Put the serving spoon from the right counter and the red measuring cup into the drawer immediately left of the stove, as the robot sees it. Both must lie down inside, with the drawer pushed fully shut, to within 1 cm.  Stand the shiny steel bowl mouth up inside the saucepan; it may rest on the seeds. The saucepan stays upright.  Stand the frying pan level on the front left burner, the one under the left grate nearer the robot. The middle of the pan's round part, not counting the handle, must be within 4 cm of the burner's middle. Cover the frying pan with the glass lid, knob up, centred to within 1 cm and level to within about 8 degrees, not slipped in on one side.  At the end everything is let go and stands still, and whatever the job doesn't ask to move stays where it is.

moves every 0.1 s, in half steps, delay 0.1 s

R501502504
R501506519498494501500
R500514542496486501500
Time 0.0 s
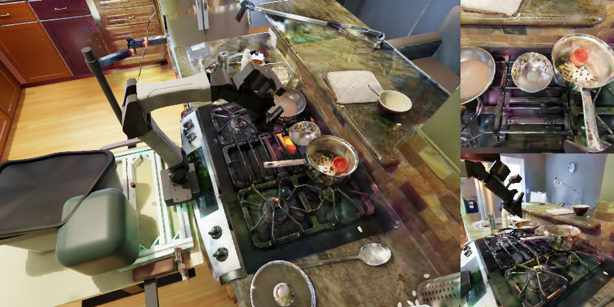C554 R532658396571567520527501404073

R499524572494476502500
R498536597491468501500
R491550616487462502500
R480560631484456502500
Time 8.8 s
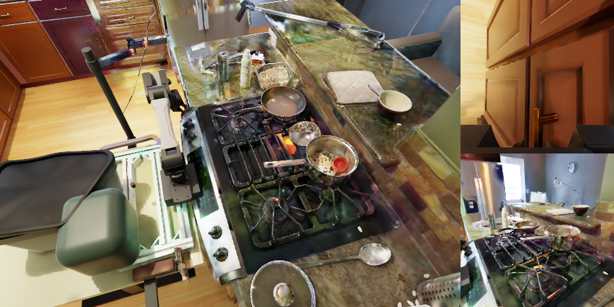C554 R436750509536579550582448523028

R498496501
R498496501
R498496501
R500496500
R501496502
R501496502
R498496501
R498496501
R498496501
R501496502
R501496502500502500472
R500496503500502500472
R498496501500502500486
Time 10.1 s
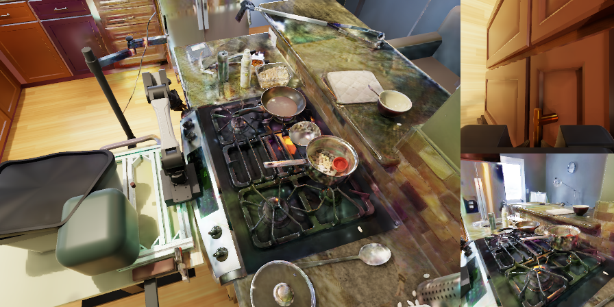C554 R436750509536579550582448523011

R497498500498500501492
R498498501498500501492
R498498501498500501492
hold
hold
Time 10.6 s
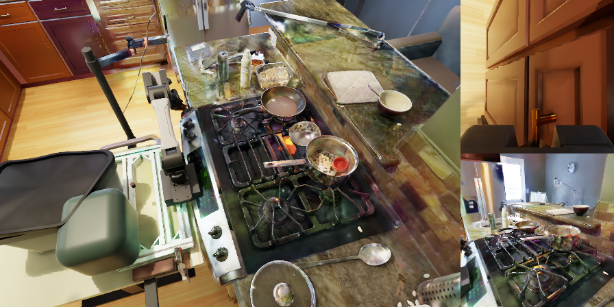C554 R436750509536579549583449522008

hold
hold
hold
R489498498
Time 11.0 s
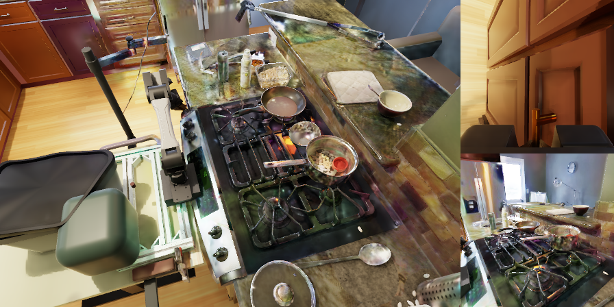C554 R436750509535580549583449522008

R477498495501500502492
R451498486499500506492
R425498480499500508492
R399498471496498512492
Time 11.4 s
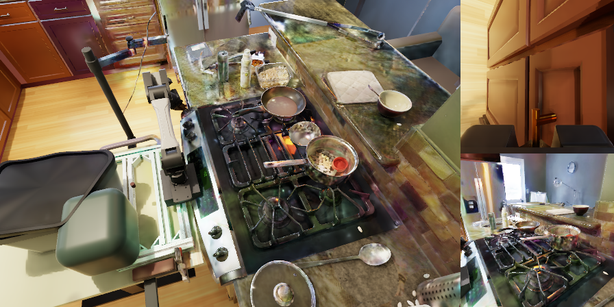C554 R435750509535580548584450522008

R380498465497498517492
R374498464498498518492
R373498462497498520492
R375498466495500521492
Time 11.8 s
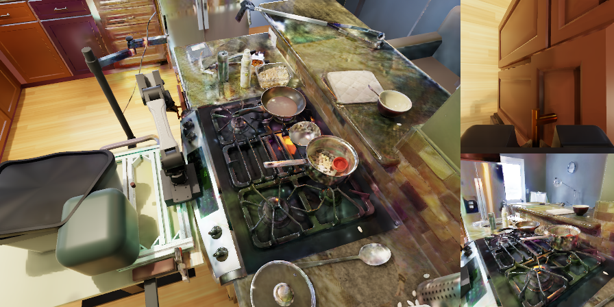C554 R423750505532582547585453523008

R378500466495500521492
R404500472497500520492
R403500473497498520492
R397498472498498521492
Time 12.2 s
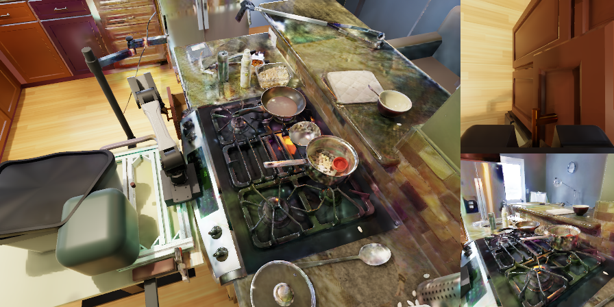C554 R410750502528584546588458523008

R393500470496500522492
R385500469496500522492
R381500467497500524492
R388500469497498524492
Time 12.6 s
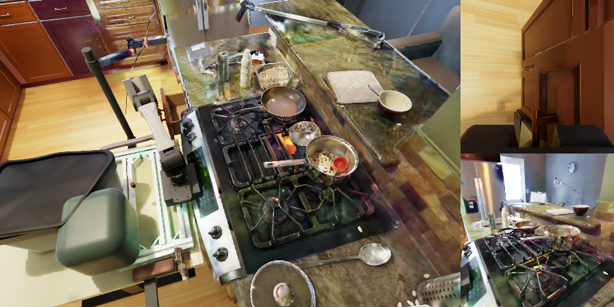C554 R401750499525586544589462524008

R396500473498498526492
R407500475499500523492
R417500480499500520492
R427500483498500518492
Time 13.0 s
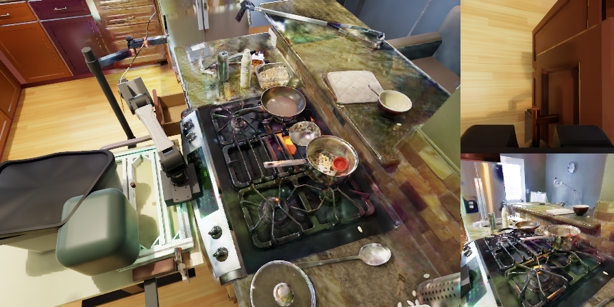C554 R391750496521588543591467524008

R432500484500500517492
R436500486500500517492
R436500486500498517492
R435500485500498517492
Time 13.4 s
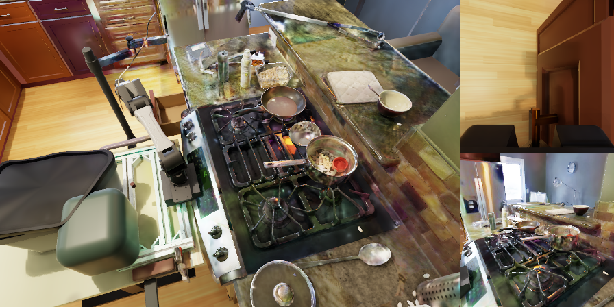C554 R388750495519589542592468524008

R439500487502498516492
R439500487503498518492
R439500487503498518492
R442500487502498516492
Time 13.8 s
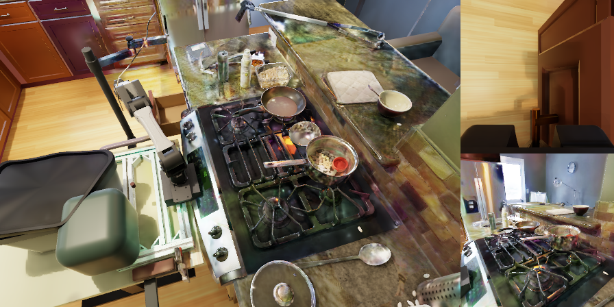C554 R386750495519589542592469524008

R443502489502500516492
R445500488502500516492
R446500489502498516492
R449502490502498516514
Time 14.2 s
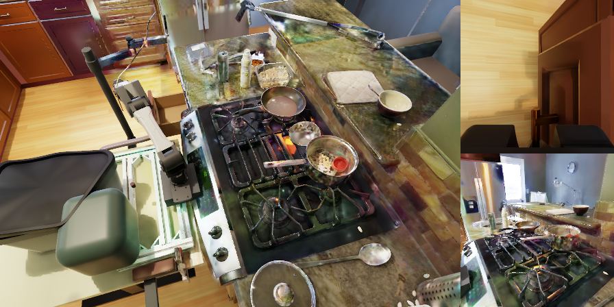C554 R385750495519589542592469524008

R449502490502498516510
R451500490502498516509
R465500495503498510494
R472502498501498512500
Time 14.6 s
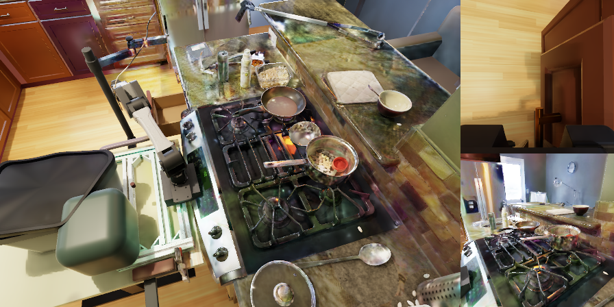C554 R382749493517589542593471524017

R481502501500498510500
R492502503500500507500
R496502505
R499502506
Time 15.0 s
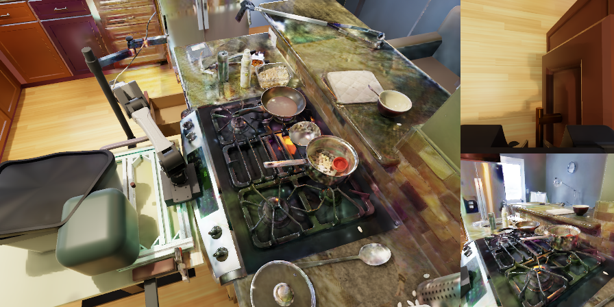C554 R379750493514590542593474525019

R501502504
R501502504
R501502504
R503502505
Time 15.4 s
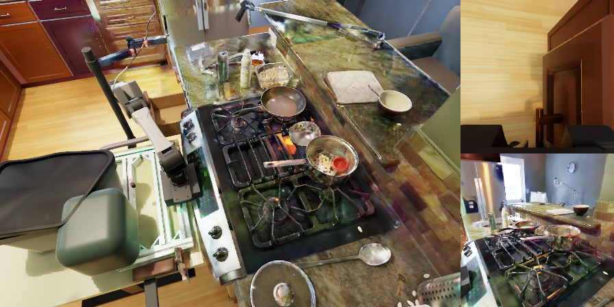C554 R379750493513590542594475525019

R503502505
R503500505
R506500505
R505500504
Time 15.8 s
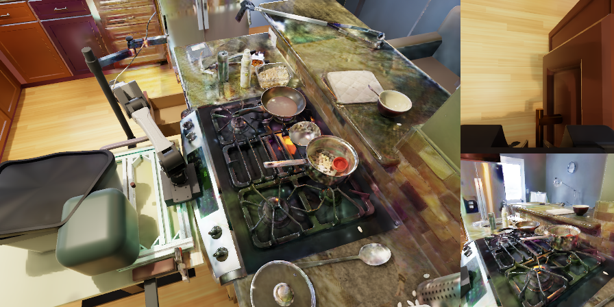C554 R378750493512590542594476525019

R505500504
R505498504
R507498503
R505498504
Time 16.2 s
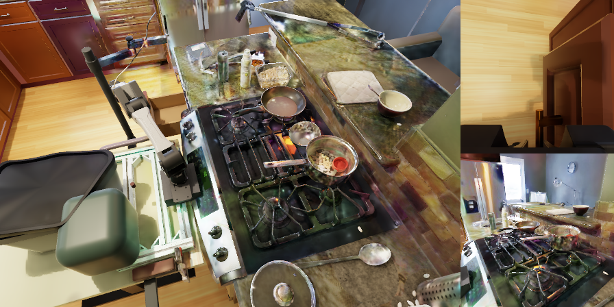C554 R378750493511590543594477524019

R505488504
R504480502
R504466502
R502452503
R499422506
R496392508
R491378509501498502500
R494378509502498503500
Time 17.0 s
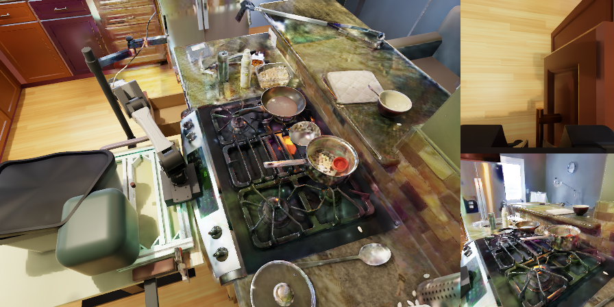C554 R376746493508591542594480526018

R510402497499494508500
R524432488493492515500
R532460482489488522500
R530472491492486530500
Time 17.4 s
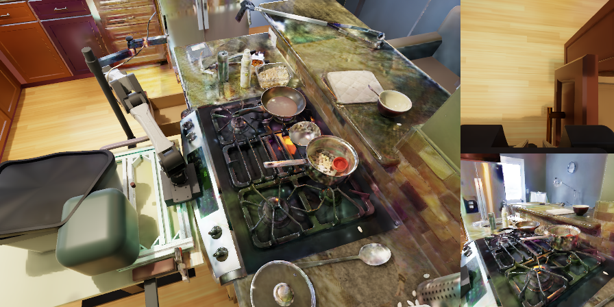C554 R370732492494591541595492530018

R530476501494486536500
R525470504496486540500
R522460504498484543504
R523454498500484544500
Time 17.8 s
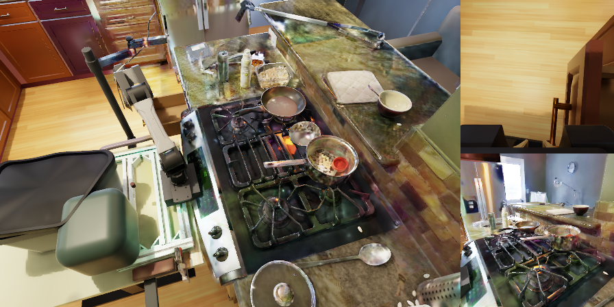C554 R373731489472590534593515535018

R536448489502486540506
R551444486504488537500
R580432475511492526505
R601422470517496517500
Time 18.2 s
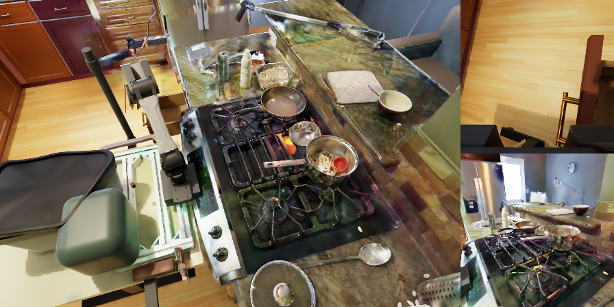C554 R377724485449581530583538539024

R619416467523502505506
R625414476529504496500
R615430482527506490505
R603452486521506488500
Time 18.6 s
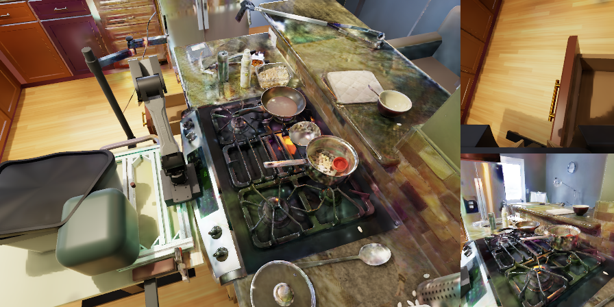C554 R393710478442572537580542543029

R590474485515506487500
R571496486507504485500
R566504483502504486500
R561502486501504487500
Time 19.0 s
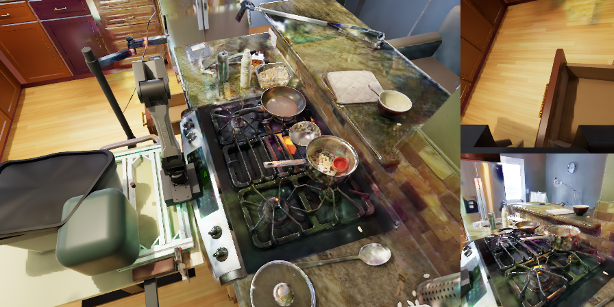C554 R402702476441567546580538547030

R562502483499506488500
R560500485499506488500
R553504485496506488500
R548510485496506488500
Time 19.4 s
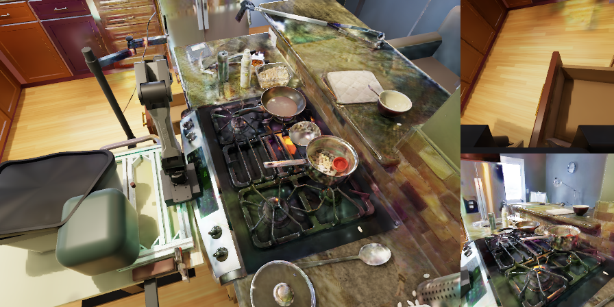C554 R407699475441565548579537548030

R547514484494506487500
R548516481492506489500
R549514483492506489500
R544514483492506489500
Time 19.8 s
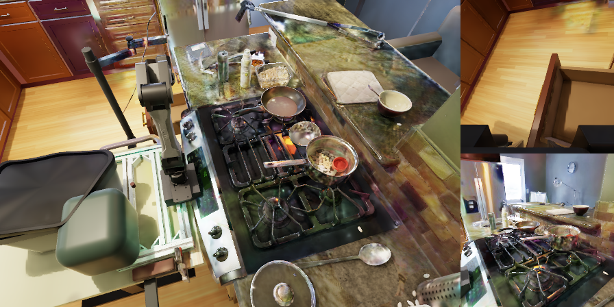C554 R409697475440563549579537549030

R540518484492506489500
R536522482489506488500
R533524481488506486500
R533524484488508486500
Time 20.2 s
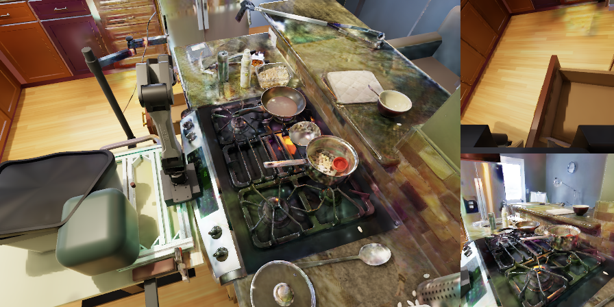C554 R410696474439562549578537550030

R534524486488508486500
R534524486488508486500
R532522487489508488500
R524518488490506490500
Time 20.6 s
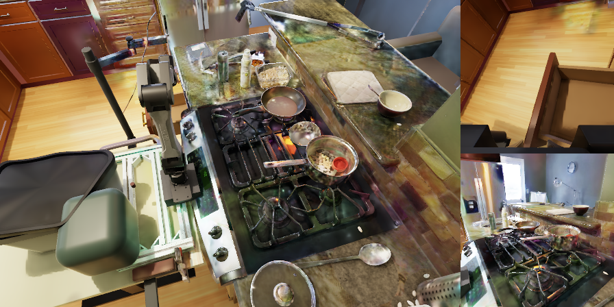C554 R412697474441564549579536549030

R516512491494504492500
R505506494497502495500
R502502499
hold
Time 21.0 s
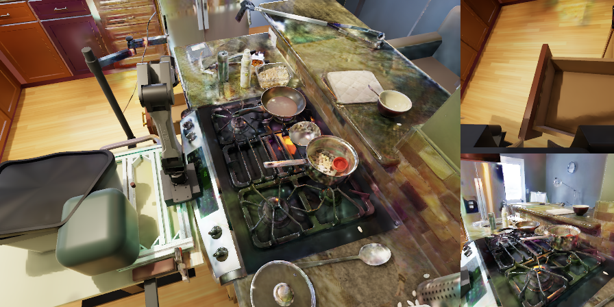C554 R415699472445568548582535546030

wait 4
R503498505
R518494515503506500500
R538490527502512499500
R568486545503520498500
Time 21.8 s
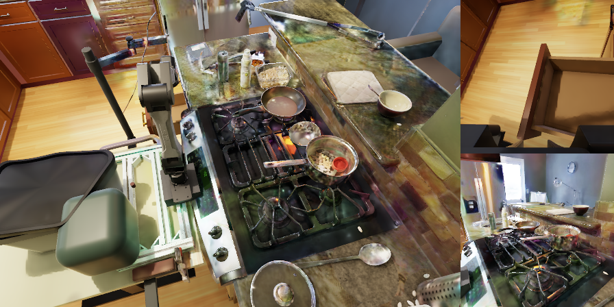C554 R416699473446568548583534545030

R599478560504528495500
R626474570507534493500
R653478571503538490500
R678488561499544488500
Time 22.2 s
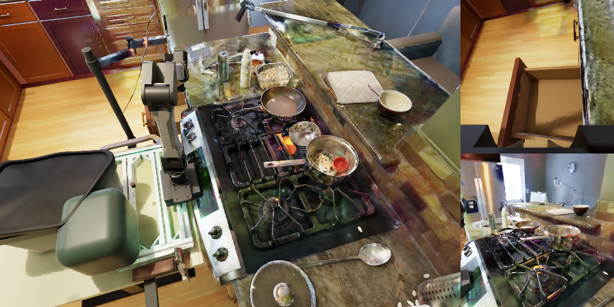C554 R432694481455567560589531532030

R703492548495548486500
R726490529494552487500
R747486509492556486500
R765482484492560486500
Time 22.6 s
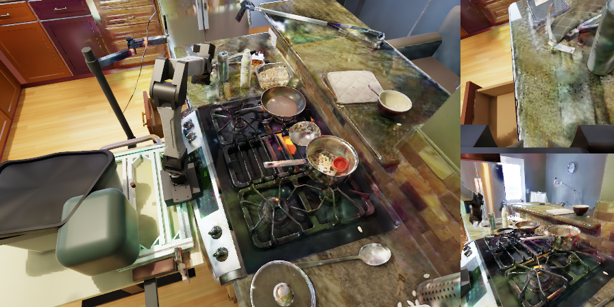C554 R467688489479567571597524506030

R775482453490562485500
R778484419488564486500
R778486384486566488500
R770486348485568489500
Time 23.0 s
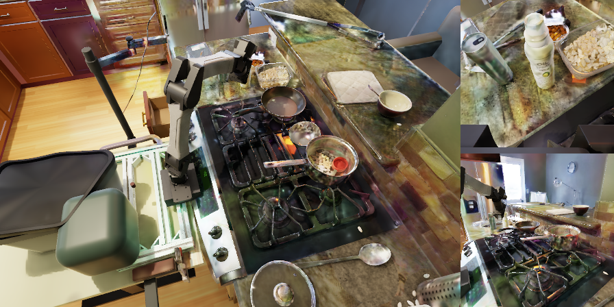C554 R515680481513567573594516469030

R674502389487544495500
R662502369486544498500
R660500338484548499500
R687492282483560497500
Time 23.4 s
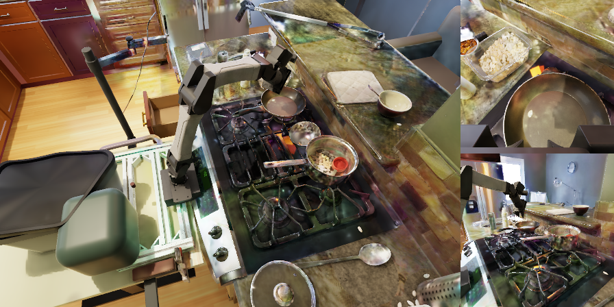C554 R550675458539568562580508441030

R641500322486548498500
R625500299484550499500
R602502291485548503500
R601496252485554503500
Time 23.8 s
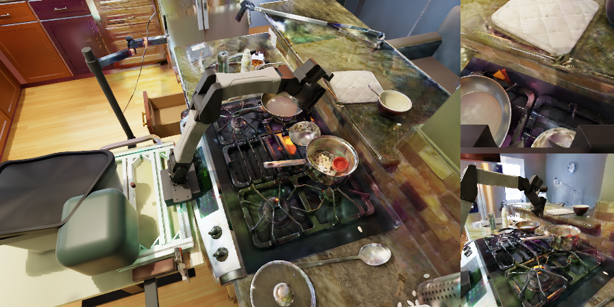C554 R575669423560568543558501418030

R572506304488542504500
R551508285486546505500
R530512286486544508500
R520506268487546506500
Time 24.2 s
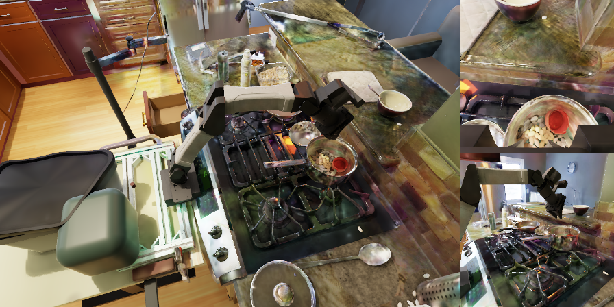C554 R588664385571568520532495405030

R505502240487552506500
R485504239486554508500
R469508272487548509500
R460516315491538511500
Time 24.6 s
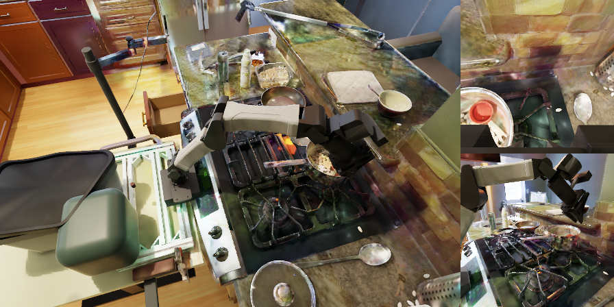C554 R587659342574567494502489401030

R460522357494530512500
R464524386495524511500
R470526413498518511500
R484528446500510510500
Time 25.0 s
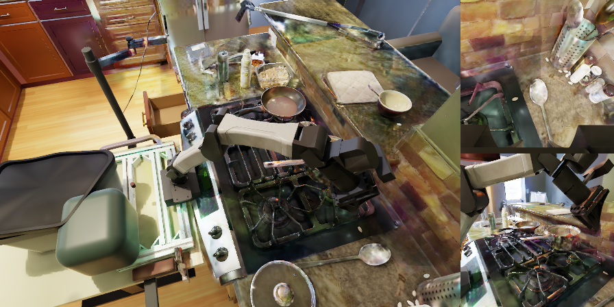C554 R580657317571567477484484403030

R496528473500504507500
R503532493503500508500
R506532501503500508500
R506532501503500508500
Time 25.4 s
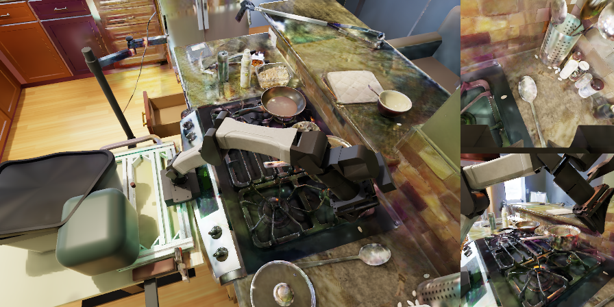C554 R578656312569567474480483403030

R507532500502500506500
R507530500502500506500
R507528500
R506522501
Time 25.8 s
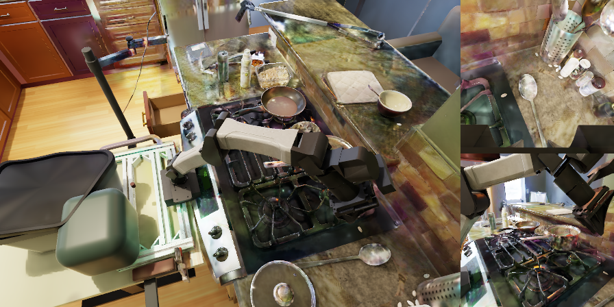C554 R578658311568569475481484403030

R504510502
R502496503
R501490502
R500490500
